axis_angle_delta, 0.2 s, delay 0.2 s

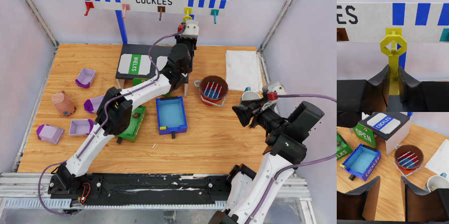R 222 -288 261, 82 53 -21, 54 -84 0, 36. L 556 -119 282, 96 -6 26, -7 -100 1, 15. Camera -112 -39 855, 46 -1 -89, 0 -100 2

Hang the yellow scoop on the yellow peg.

right rotation: 0.58 0.81 0.00 0.1; gripper: 3.6
left position: 0.8 -0.2 -0.9; rotation: 0.72 0.68 -0.14 0.5; gripper: 0.0
